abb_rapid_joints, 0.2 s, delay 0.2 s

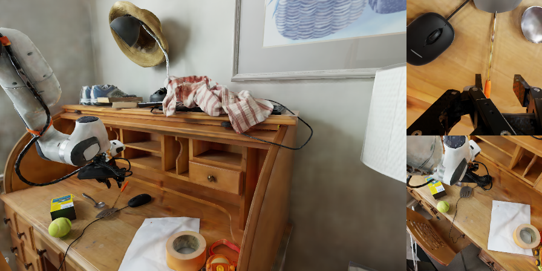R joints -17 36 26 -120 -20 175 -21, 649 158 84, 33 24 -91, -66 75 -4, 44. Camera 246 -671 478, 77 61 -20, 63 -78 0
MoveAbsJ [-16.6,36.3,26.1,-119.8,-20.1,174.6,-20.9], vmax, fine, tool0;
g_MoveTo 43.9;

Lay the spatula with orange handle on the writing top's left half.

MoveAbsJ [-16.2,37.0,25.6,-119.3,-19.2,174.1,-21.7], vmax, fine, tool0;
g_MoveTo 44.9;
